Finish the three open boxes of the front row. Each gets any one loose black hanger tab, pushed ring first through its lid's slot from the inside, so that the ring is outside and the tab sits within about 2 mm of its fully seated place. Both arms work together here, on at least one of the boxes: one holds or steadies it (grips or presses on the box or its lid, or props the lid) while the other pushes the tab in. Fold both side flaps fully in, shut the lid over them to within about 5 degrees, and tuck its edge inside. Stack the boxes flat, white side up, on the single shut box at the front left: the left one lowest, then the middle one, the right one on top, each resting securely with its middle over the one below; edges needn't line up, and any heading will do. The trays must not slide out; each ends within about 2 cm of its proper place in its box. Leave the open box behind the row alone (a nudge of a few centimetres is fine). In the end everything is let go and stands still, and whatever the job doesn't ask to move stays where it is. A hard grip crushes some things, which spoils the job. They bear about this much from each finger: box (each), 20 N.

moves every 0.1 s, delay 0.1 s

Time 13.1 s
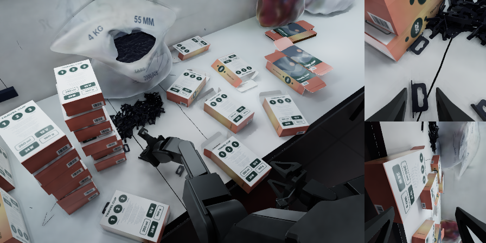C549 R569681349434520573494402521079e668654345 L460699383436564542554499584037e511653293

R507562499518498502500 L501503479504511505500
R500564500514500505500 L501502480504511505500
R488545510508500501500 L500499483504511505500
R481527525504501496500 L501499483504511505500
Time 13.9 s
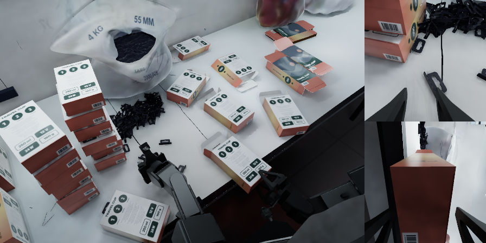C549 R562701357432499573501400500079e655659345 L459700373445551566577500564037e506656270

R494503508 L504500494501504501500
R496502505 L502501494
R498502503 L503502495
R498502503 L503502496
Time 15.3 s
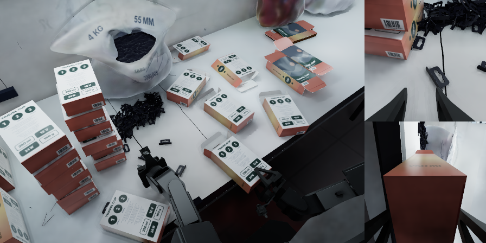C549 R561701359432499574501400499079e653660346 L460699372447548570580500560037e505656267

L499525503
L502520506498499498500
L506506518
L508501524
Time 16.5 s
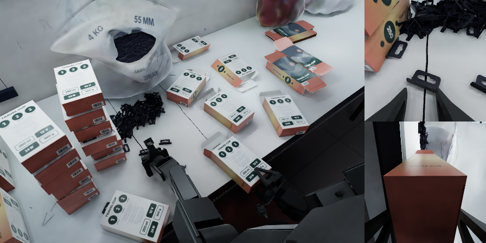C549 R561701359432499574501400499079e653660346 L461706387446549569579500561037e506653285

L497503514
L501503507
L507497500
L510491496
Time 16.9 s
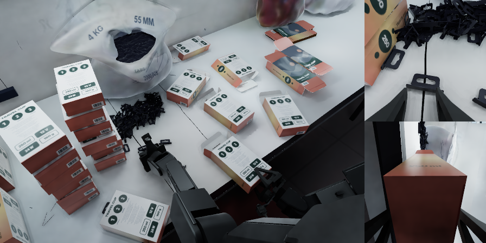C549 R561701359432499574501400499079e653660346 L459706389446550568579501562037e505652288

L510481500
L504479501
L498484502
L499492502
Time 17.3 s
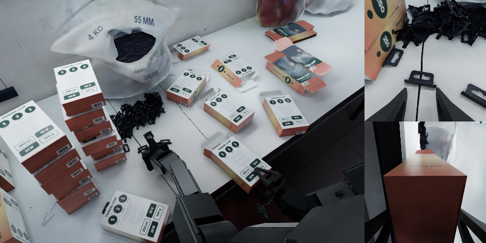C549 R561701359432499574501400499079e653660346 L462700389447549569579500561037e506653285

hold
hold
hold
L500501500500501500536
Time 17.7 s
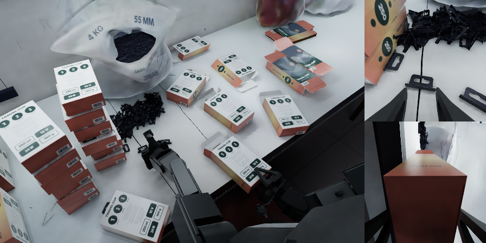C549 R561701359432499574501400499079e653660346 L462700389447549569579500561037e505653285

L500502501500501500536
L496508502499505500522
L493514504499509499500
L486518500498507499500
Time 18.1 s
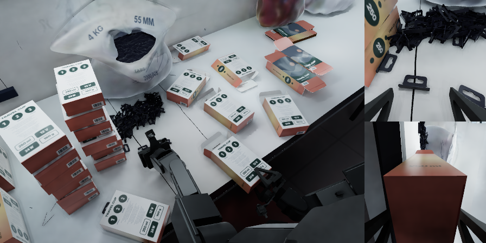C549 R561701359432499574501400499079e653660346 L464703390454549574585498553072e504652285

L481514501498506501500
L487510503499505500500
L490510502498503500500
L493506500
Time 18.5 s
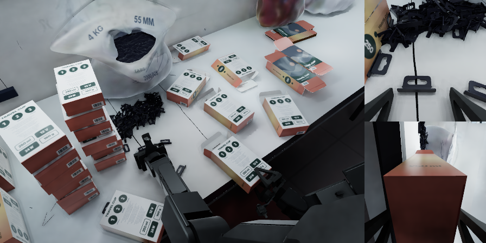C549 R561701359432499574501400499079e653660346 L461707391460549578589499546072e500649287

L493502499
L495499501
L495499501
L494499500
L495499500
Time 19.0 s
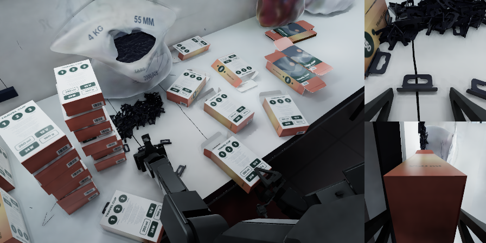C549 R561701359432499574501400499079e653660346 L460707391461550577589500546073e499648288

L495499500
L497499501
hold
hold
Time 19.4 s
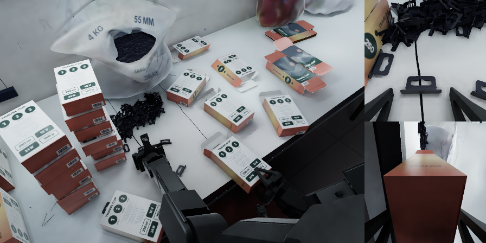C549 R561701359432499574501400499079e653660346 L459707391460550577589500546073e499648289

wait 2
R500500500500500500495 L500500500500500499495
R500500500500500500495 L501500500500500499495
R500500500500500500493 L500500500500500500493
R500500500500500500493 L500499500501500500493
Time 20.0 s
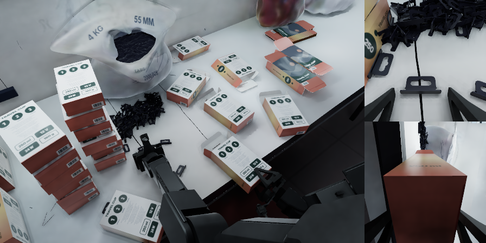C549 R561701359432499574501400499072e653660346 L459707391460550577589500546066e499648289

R500500500500500500493 L500500500500500500493
R500501500500500500493 L500500500500500500493
R500500500500500500493 L500500500500500500493
R500501500500500500493 L500500500500500500493
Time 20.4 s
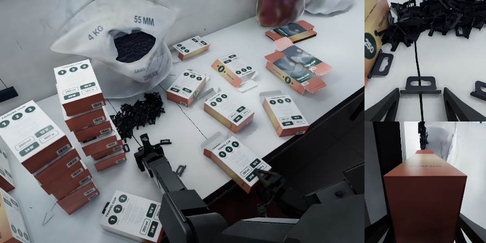C549 R561701359432499574501400499061e653660346 L459707391460550577589500546054e499648289

R500500500500500500493 L500500500500500500495
R501501500500500499493
R501501500500500499493
R501501500500499499493
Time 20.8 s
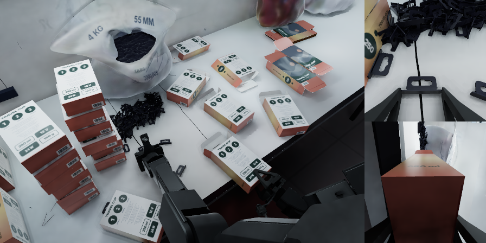C549 R561701359432499574501400500055e653660346 L459707391460550577589500546051e499648289

R501501500500499500495
R501501500500500500495
R501501500500500499506
hold
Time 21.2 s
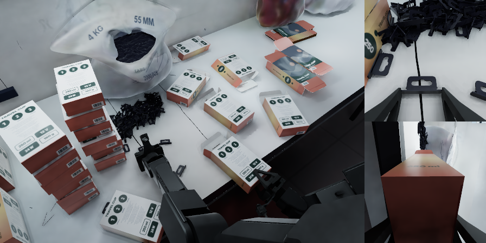C549 R561701359432499574501400500054e653660346 L459707391460550577589500546051e499648289

hold
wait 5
L500488500
L500475500
R500490500 L503460500503503501500
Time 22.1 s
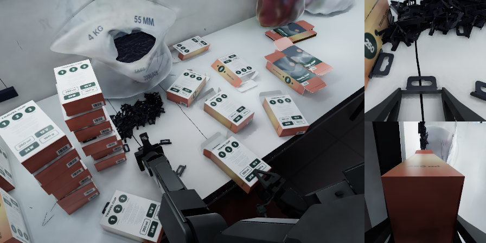C549 R560701359432499574501400500054e653659347 L458704391460552575589501546051e498648286

R500480500 L509456498504506500500
R501463502499497502500 L518452491504512498500
R500450502499495504500 L524449486503517496500
R498434505498489506500 L524447482504519497500
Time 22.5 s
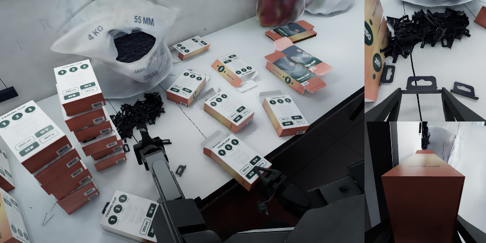C549 R561693361431504572495400500055e659655352 L464689387475554580595496532051e493647275

R494427506496484507500 L524446482504519497500
R497428516497480509500 L528449482503519497500
R500438521496477509500 L530451483503520497500
R505454523497476506500 L533456483503520496500
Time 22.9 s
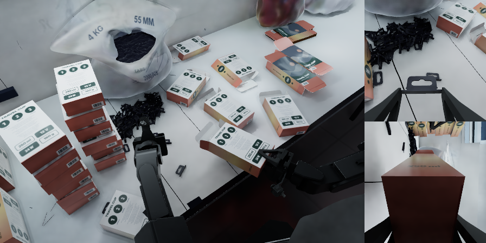C549 R560673365413505549499400509055e669642366 L474670380503553585599487504051e486643263

R507464523497476505500 L533458484503520497500e492492485
R507470524497476505500e516459528 L537460487502520497500e493493491
R507474525498477505500e512462523 L539461490503519496500
R508477530498479504500 L539463490502519497500
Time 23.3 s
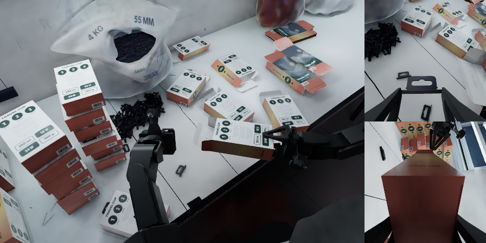C549 R563662371401503511500402520055e675625379 L488656373531551580595479476051e482639259

R508480535499479503500 L539462492502519497500
R509483533500478503500 L543464493503520497500
R509486531499479502500 L545469493502520497500
R508486532498479502500 L545471494502520497500
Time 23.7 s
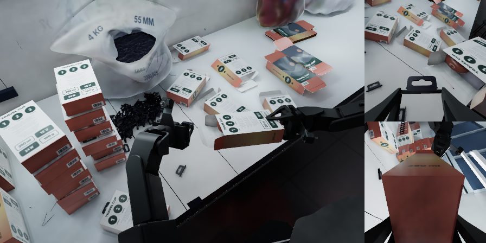C549 R566655380403497474496404527055e675614387 L504644370555547569583472452051e479635262

R509485534499479503500 L545471495503520497500
R507487535499482502500 L545474496502518497500
R504488532499483502500 L545476497502517497500
R498489522499486503500 L541479498503515497500
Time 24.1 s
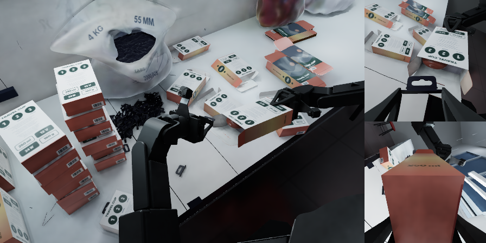C549 R572650391417492444489405530055e671609392 L518635367573544553568468434051e477633267

R495492517499490503500 L532483499503512498500
R497496509500495502500 L520489499502507498500
R495499507 L512494500501503499500
R496498502 L509495499
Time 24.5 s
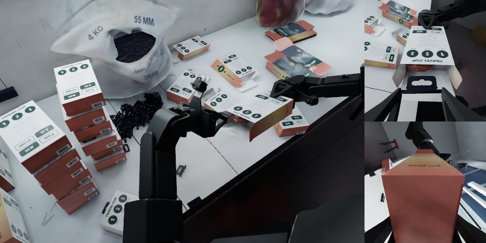C549 R572648395422490438487406531055e667609394 L524631367578542547561468428051e477632271

R496497500 L509495499
R496497500 L509495499502503500500
R496497500 L509496499502502500500
R496497500 L507496500
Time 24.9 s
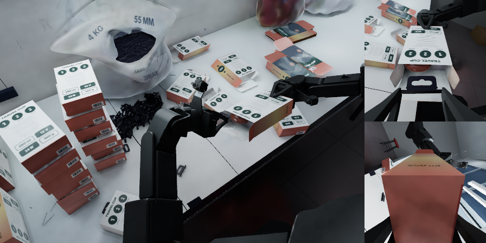C549 R572648395422490438488406530055e667609394 L525631366578542547561468427051e477632271

R497498500 L505498499
hold
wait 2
L508515501500501500489
L516529502500503501489
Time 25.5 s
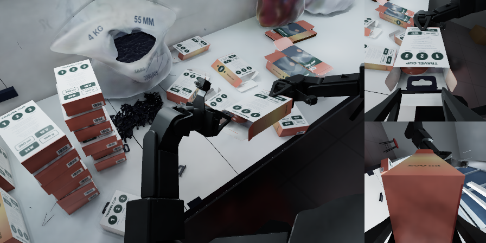C549 R571647395423490437489405530055e666609394 L527631367578542547560472425051e478634272

L513537495497502498490
L500540489496499498490
L489539485496498500490
L486538484496497500490
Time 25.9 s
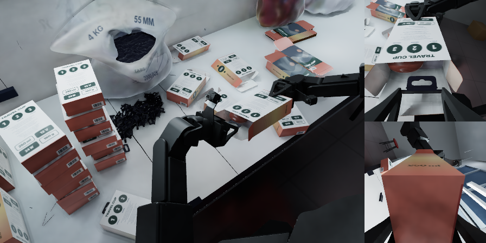C549 R571647395423490437489405530055e666609394 L533642363581540543556472422051e482638270

L486535487496497500490
L489532488496497499490
L491526494497497500490
L493520496497497500490
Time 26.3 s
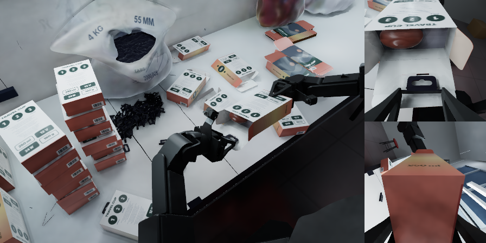C549 R571647395423490437489405530055e666609394 L532652359580541543556471422051e484641266

L496513501497497500490
L499507503497498499490
L501505504
L501504504
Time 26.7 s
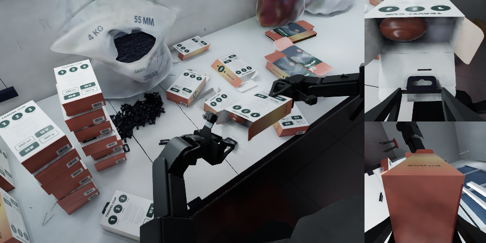C549 R571647395423490437489405530055e666609394 L533653360580541544557470424051e485642265

L498504503
L497505501
L496506501
L496506501
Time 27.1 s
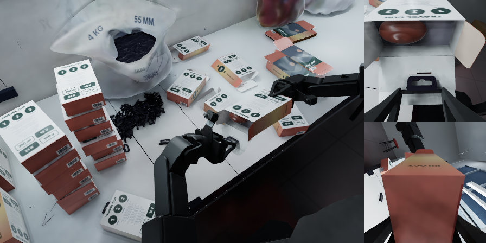C549 R571647395423490437489405530055e666609394 L533653360580541544557470424051e485642266

L496505501
L496506501
L497504500
L498503500
hold
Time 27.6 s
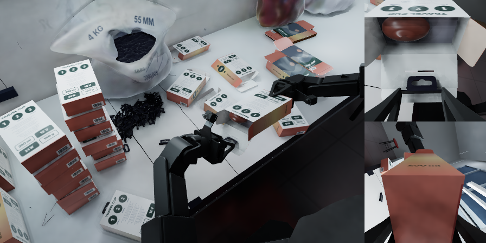C549 R571647395423490437489405530055e666609394 L532654361580541544558469425051e485642266

hold
hold
hold
L501500502499500501490
L503500505499501502490
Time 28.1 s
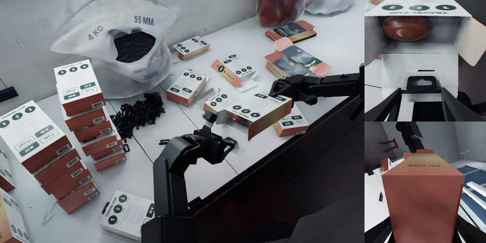C549 R571647395423490437489405530055e666609394 L532655361579542544559469425051e485642266

L505500505499502502490
L507498506
L506498506
L506499504
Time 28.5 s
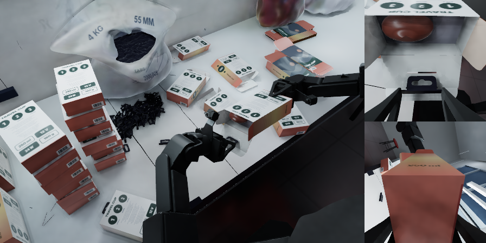C549 R571647395423490437489405530055e666609394 L534655362579544543558469425051e486642268

L506498505
L506499505
L506498505
L506498505
